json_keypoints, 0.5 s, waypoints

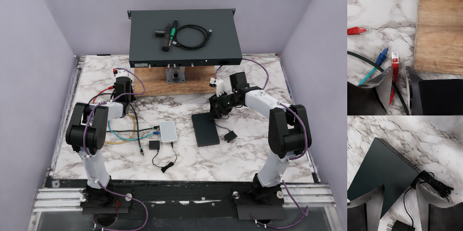R 358 -155 63, 24 60 -76, 66 -67 -32, 50. L 484 255 51, 84 11 -52, 16 -99 5, 23. Camera -156 40 965, 49 -1 -87, -2 -100 0
{"right": {"points": [328.3, -227.5, 153.8, 334.5, -131.6, 74.0, 380.8, -178.6, 51.5]}, "left": {"points": [383.2, 241.4, 113.4, 487.9, 233.8, 51.6, 481.0, 275.7, 49.4]}}

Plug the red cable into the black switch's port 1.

{"right": {"points": [327.2, -226.9, 152.6, 333.3, -132.1, 71.3, 379.9, -180.0, 49.4]}, "left": {"points": [380.9, 243.1, 111.9, 485.4, 236.1, 49.7, 478.4, 277.6, 47.6]}}
